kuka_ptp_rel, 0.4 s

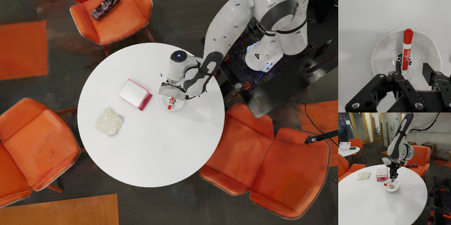R joints -22 27 12 -133 30 167 98, 542 -84 109, 20 18 -96, 65 -76 -1, 42. Camera 726 174 1297, -10 -15 -98, -84 54 0

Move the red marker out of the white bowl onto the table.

PTP_REL {A1 0.45, A2 7.94, A3 1.21, A4 3.62, A5 0.65, A6 5.04, A7 -0.35}
GRIP(42.3)
